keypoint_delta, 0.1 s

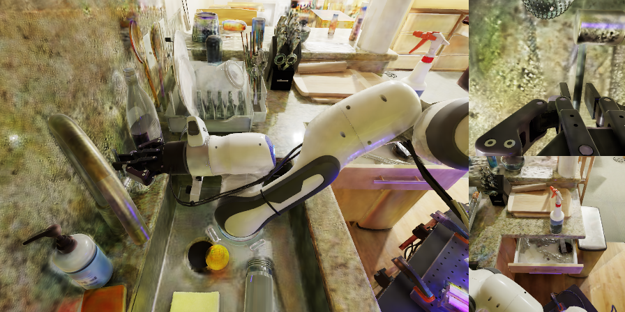R -251 372 373, -99 16 5, -5 1 -100, 23. Camera 662, 2 68 73, 100 -2 0

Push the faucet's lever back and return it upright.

R497497498499501496500501505
